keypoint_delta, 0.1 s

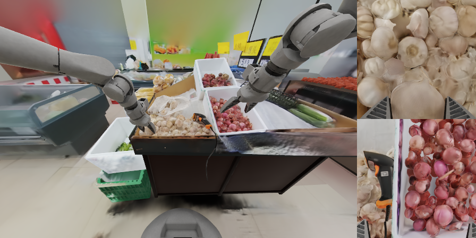R 287 241 459, -2 86 51, 100 0 3, 119. L -186 406 498, 9 92 38, 97 1 -23, 67. Base. Camera 474, 0 54 84, 100 0 0

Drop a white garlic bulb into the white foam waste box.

R500500500500500500500500500 L501488498494500506502500500 B500500500
